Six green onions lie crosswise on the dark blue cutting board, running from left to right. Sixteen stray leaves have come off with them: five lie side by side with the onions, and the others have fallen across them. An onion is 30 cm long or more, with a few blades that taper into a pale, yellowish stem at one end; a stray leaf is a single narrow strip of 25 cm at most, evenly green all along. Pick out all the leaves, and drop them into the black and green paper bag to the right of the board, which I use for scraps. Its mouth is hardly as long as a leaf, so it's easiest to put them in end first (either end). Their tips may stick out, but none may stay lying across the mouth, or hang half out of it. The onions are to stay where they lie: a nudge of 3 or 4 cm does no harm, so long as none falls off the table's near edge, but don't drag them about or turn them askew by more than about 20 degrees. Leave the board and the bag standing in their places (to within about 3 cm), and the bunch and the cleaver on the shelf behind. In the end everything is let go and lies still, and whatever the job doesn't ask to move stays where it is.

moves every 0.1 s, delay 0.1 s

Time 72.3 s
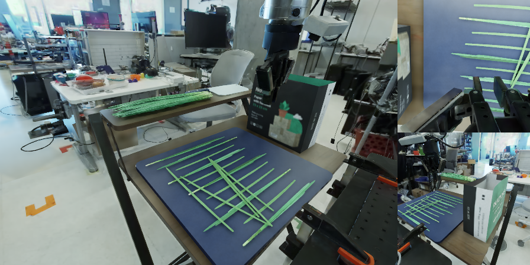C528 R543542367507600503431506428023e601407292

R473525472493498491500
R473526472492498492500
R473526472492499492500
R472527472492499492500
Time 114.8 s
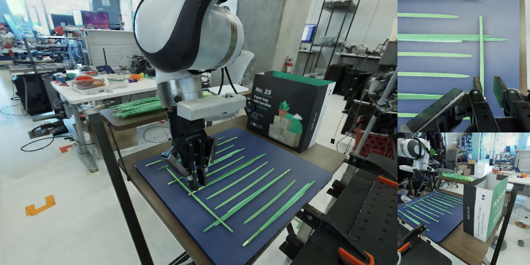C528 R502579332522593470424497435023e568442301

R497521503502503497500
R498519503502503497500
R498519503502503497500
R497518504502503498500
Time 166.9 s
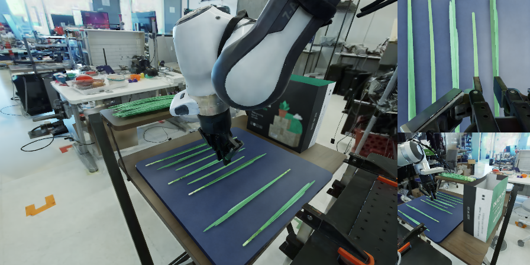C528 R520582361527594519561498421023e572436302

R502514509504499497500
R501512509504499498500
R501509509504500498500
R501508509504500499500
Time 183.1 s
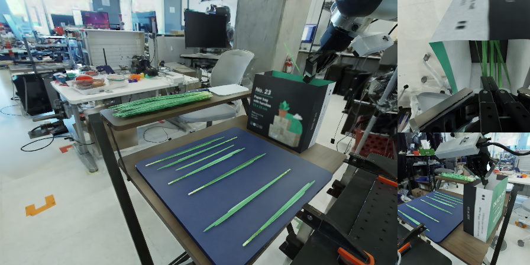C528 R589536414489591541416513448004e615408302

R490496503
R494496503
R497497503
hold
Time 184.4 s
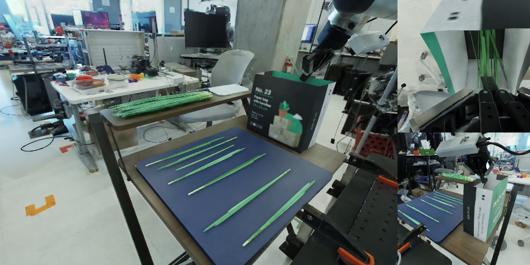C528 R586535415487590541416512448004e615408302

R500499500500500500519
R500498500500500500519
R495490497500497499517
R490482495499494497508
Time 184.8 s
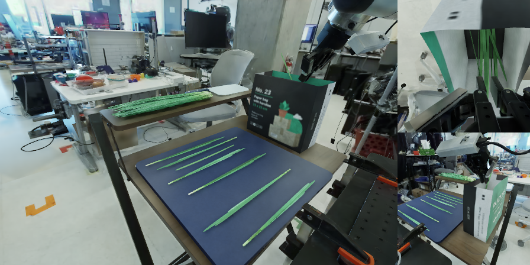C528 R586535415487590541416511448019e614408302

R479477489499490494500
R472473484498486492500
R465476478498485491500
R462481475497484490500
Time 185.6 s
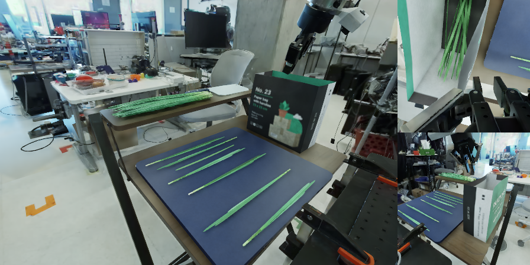C528 R567528406490594532438519424023e612405295

R464508480498481487500
R462511482498479486500
R462516484498478486500
R462519485497477486500
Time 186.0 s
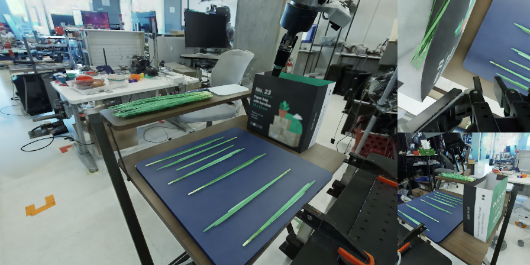C528 R556529399495596527457522412023e608406295

R462521487497477486500
R463522488498477485500
R463523489498476485500
R463525489498476485500
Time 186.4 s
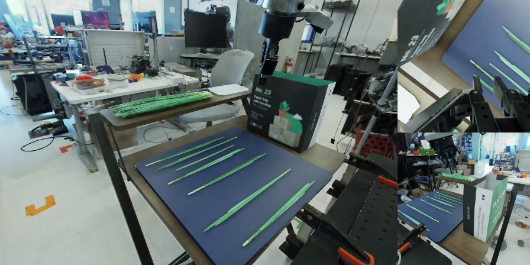C528 R544535392502598522482522404023e602409297

R464527490498476485500
R465528491498477485500
R465530492498477486500
R466531493499477486500
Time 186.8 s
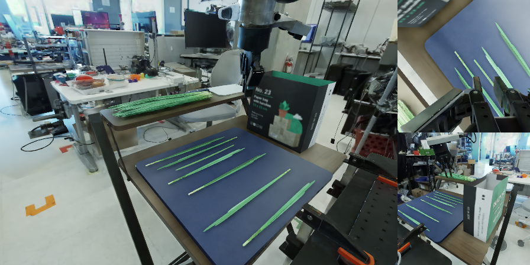C528 R534542386510598519508518402023e595414299

R467533494499478486500
R468535494499478486500
R469537495499479487500
R470538496500479488500
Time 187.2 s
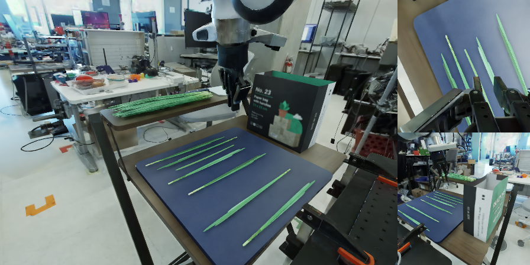C528 R525551381517597518531512406023e586421302

R473540498500480488500
R475542499500480488500
R478544500500481489500
R480546502500482489500
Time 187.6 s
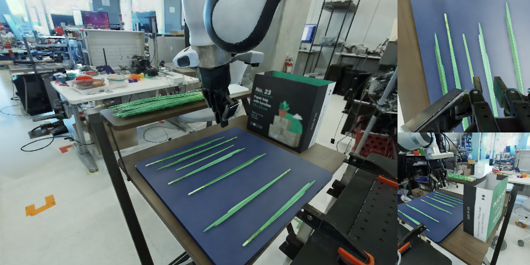C528 R518562378524595518550504414023e579431305

R484545504501487492500
R488542506502491494500
R491530507503495496500
R493525507504496498500
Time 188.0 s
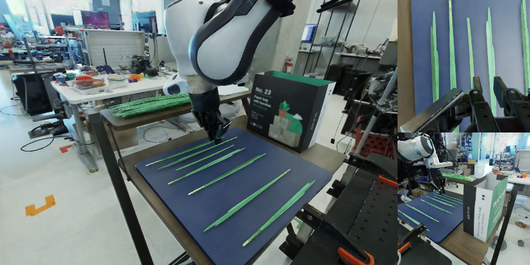C528 R515575377528594519560498420023e573441307

R494521507504497499500
R494519507504498499500
R493518506504498500500
R493516507504498500500
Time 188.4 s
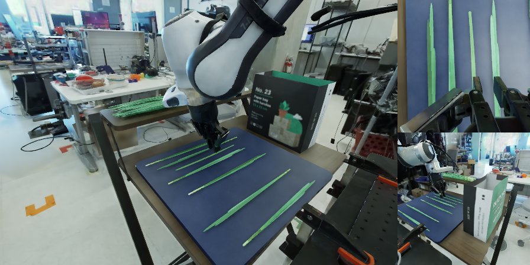C528 R515582377530594519561496421023e571446309

R494514506504498500500
R494511507505498501500
R494510507505498501500
R494510507505498501500
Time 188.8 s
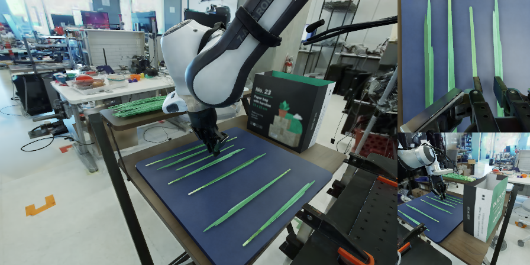C528 R515585377530593518561496421023e570449309

R493509507505498501500
R493509507505498501500
R493508507505498501500
R493507506505499502500
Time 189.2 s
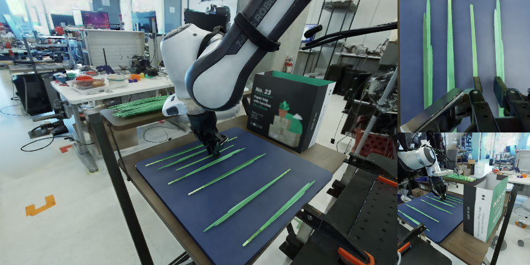C528 R515587377531593518561495421023e570450310

R494505506505499502500
R494504506505499502500
R494504506505499501500
R494503506505499501500
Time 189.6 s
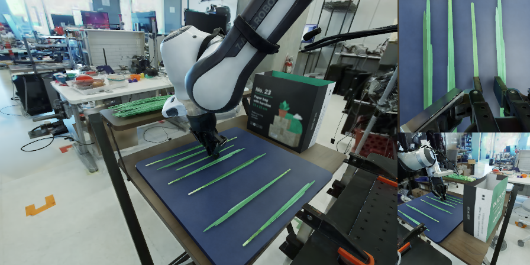C528 R515587377530593519562496421023e570450310

R495503505504499501500
R497503504503500501500
R498501502
hold
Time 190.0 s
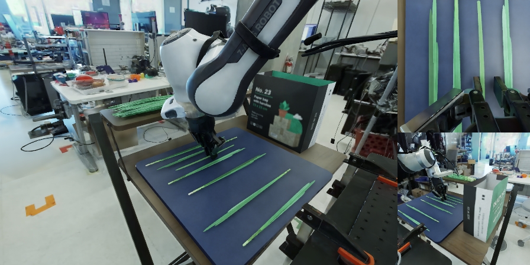C528 R513588378529593522562499422023e569451310

hold
hold
hold
hold
R501500500500500500477
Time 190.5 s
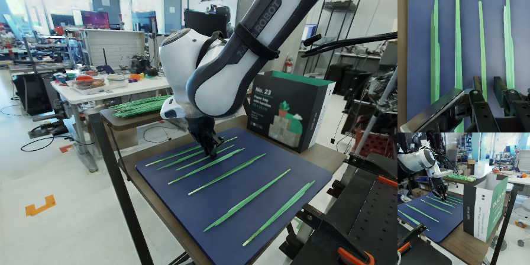C528 R513588378529593523562500422023e569451309

R501499500500500500477
R501500500500500500480
R501500499500500500491
R501495499
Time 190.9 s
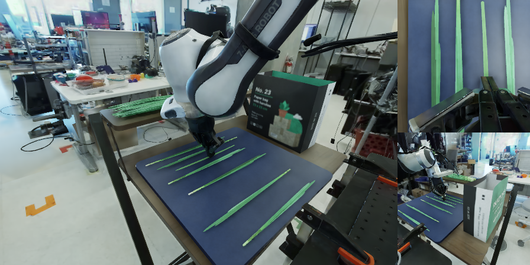C528 R513588379529593523562500422005e569451309

R501491499
R503477500
R505463501500502501496
R513443505501508504496
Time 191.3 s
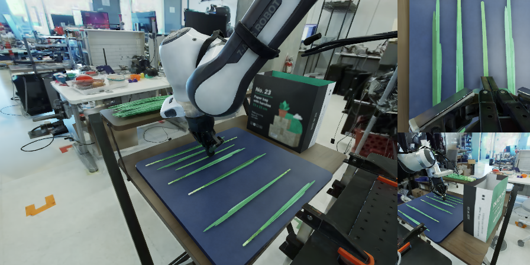C528 R512587379528593523562501422005e569450309

R522428505502515507496
R533422505501520510496
R539422503500523512496
R542428501500524513496
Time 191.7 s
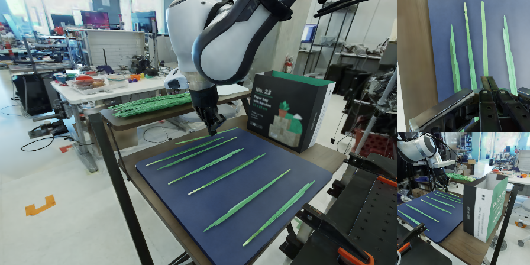C528 R515570385525594525551509415005e575439308

R542434499500525514496
R541442498501525515496
R540446498501524515496
R540450499501524516496
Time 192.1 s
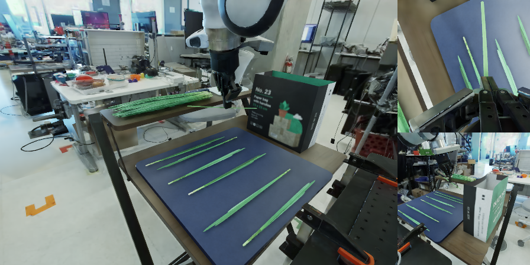C528 R524551391518595523528518406005e585425305

R540451500501524516496
R540453502501524516496
R540454503501524516496
R540456503502524516496
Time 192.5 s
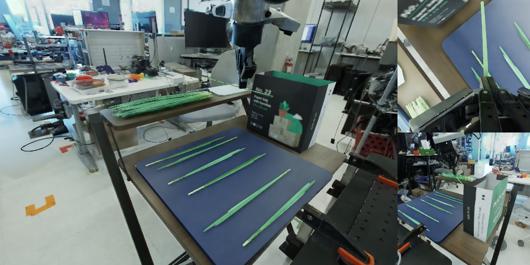C528 R535537397510597524502524403005e595415302

R541458504502524515496
R542460505502524515496
R542462506502524516496
R541466506502523515496
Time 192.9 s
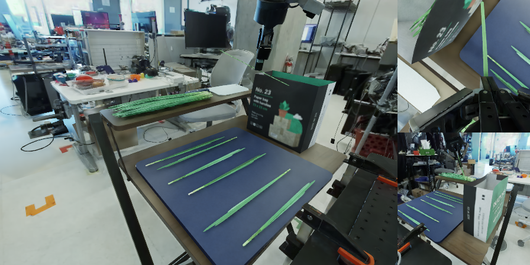C528 R547523404502596527471527408005e604409297

R541470506502521515496
R531478501501516511496
R531482502501515511496
R531484504501516512496
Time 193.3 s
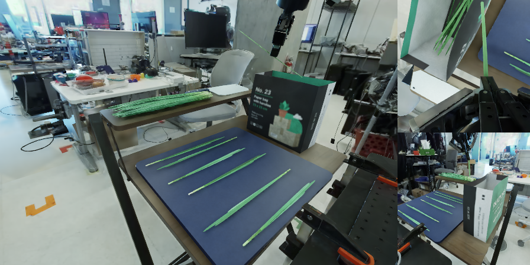C528 R557516409497595531453526415005e610405295

R524488501500512510496
R529491504500512510496
R532493506501514510496
R536500509502515511496
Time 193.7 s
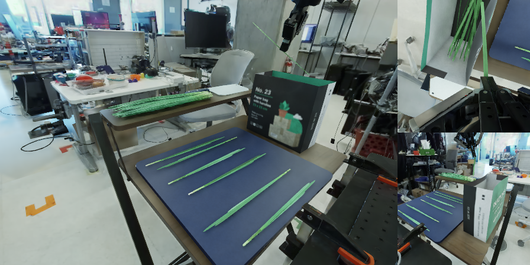C528 R566513414493594534439523424005e613404294

R539506511502516511496
R535517509501515511496
R529524506501514510496
R519524503501511508496
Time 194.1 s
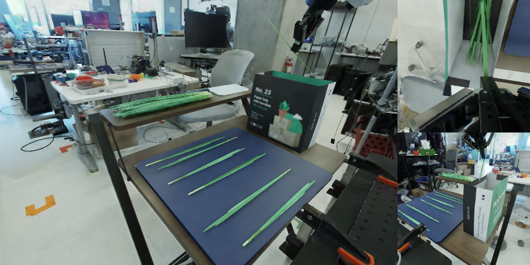C528 R576514419490592537427519434005e615404295

R512525502501508506496
R507523500501507505496
R505521500500506505496
R504517499500505505496
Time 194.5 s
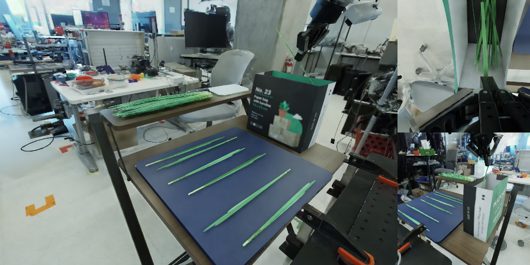C528 R581522421489591540420516442005e615406298

R503515499500504504496
R502513498500504504496
R501512497500503503496
R501512497500503504496
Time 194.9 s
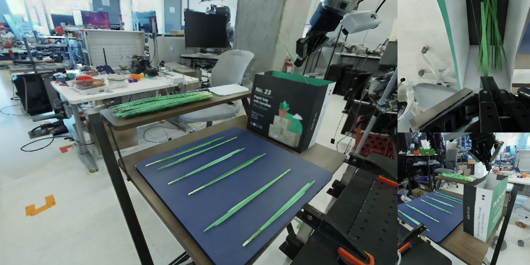C528 R582525421489591541418514445005e614407300

R500509496500502503496
R500509496500502503496
R501509496500502503496
R500507496499502503496
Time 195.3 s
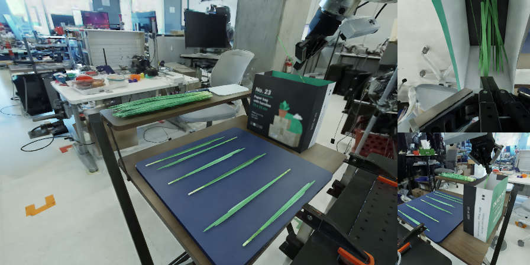C528 R582527422488590542416514447005e613408302

R500505496
R500503496
R500502496
R499502496
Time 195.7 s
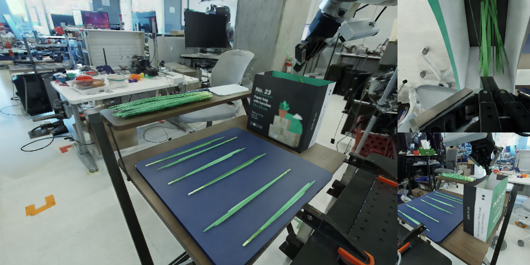C528 R582528422488590542416513448005e613408302

R499502496
R500502496
R501501497
R501500498
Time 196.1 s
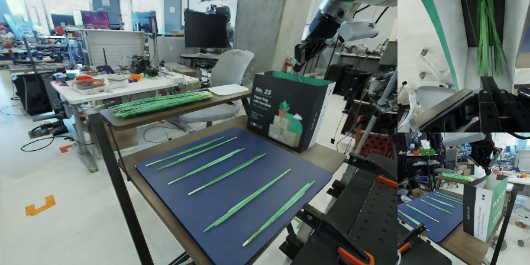C528 R582529421487590541415511449005e613408302

R501499498
hold
hold
hold
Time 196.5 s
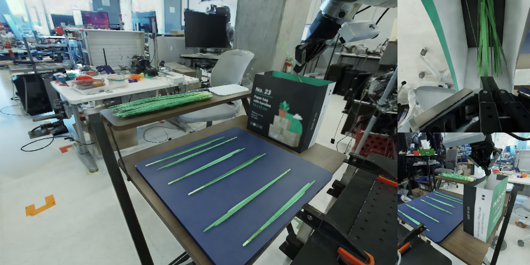C528 R582529421487590541415511448005e614408302

hold
hold
hold
hold
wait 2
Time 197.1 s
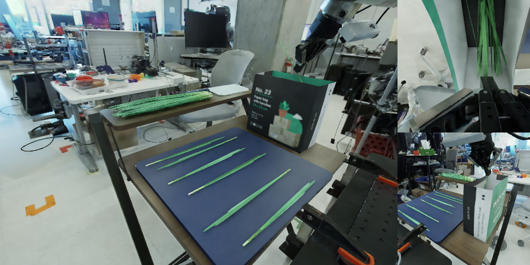C528 R582529421487590541415511448005e614408302

hold
hold
hold
hold
R500500500500500500526
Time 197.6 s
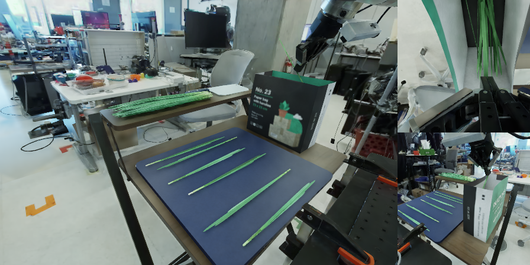C528 R582529421487590541415511448005e614408302

R500499500500500500526
R500491498500500500540
R501483497500500500540
R502469493500500499540
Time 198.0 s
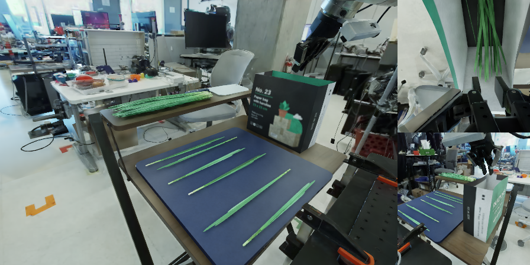C528 R582527421486590542415511448035e615407300

R504459488499500499540
R505454485498500499540
R506453483498501499535
R507460484498501499525
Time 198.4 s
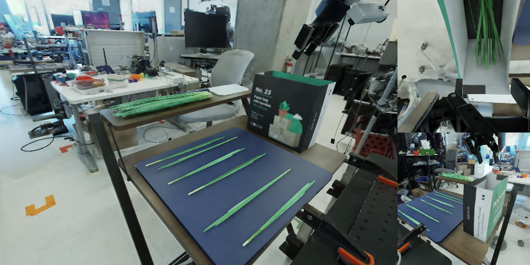C528 R582515419485589543416512447073e617404294

R507469485498502499516
R506483488498502499507
R505494492498502498500
R504501495498502498500
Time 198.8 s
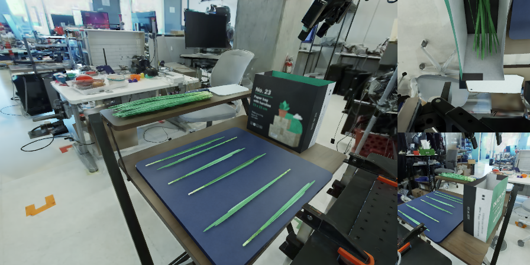C528 R583506417484589543416511447089e621400288

R504504497498502498500
R504503498498502498500
R504502499498502498500
R503501500
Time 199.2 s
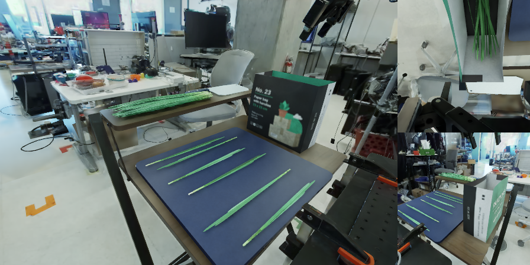C528 R583507415486590542416511447089e621400287

hold
hold
R499498502
R499498502
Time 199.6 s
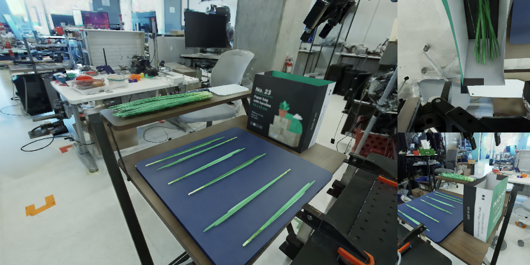C528 R584507415487590541415512448089e621400287

R499499502
hold
hold
hold
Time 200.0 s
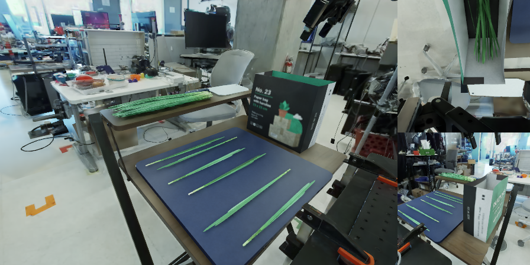C528 R584507415487590541415512448089e621400287

hold
hold
hold
hold
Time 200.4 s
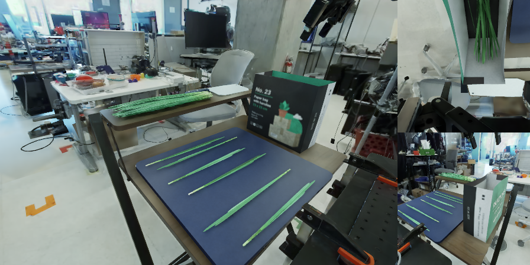C528 R584507415487590541415512448089e621400287

hold
hold
hold
hold
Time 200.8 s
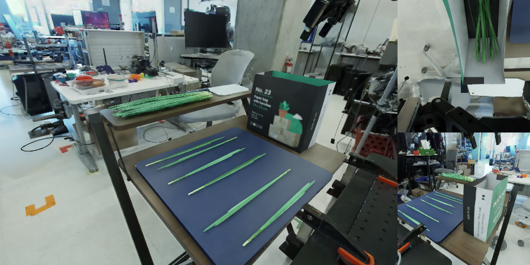C528 R584507415487590541415512448089e621400287

hold
hold
hold
hold
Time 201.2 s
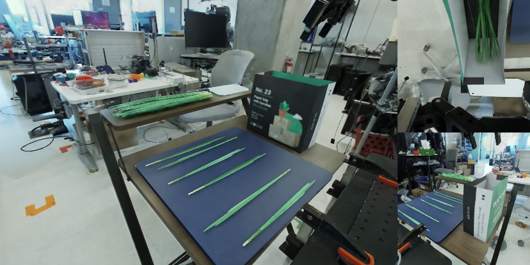C528 R584507415487590541415512448089e621400287

done
